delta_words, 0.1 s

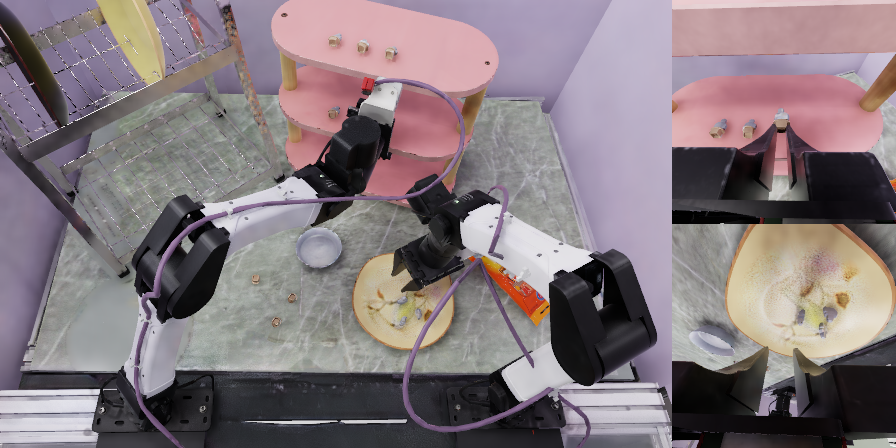R 141 869 399, -12 99 9, 46 14 -88, 32. L 92 701 643, 33 9 94, 94 2 -33, 13. Camera 947, 1 86 51, 100 -1 0

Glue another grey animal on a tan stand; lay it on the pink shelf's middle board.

R right 11 down 20 near 16 tipnear 6 cw 4 tipright 7 open 1 L left 2 down 25 away 9 tipnear 1 tipright 1 close 6
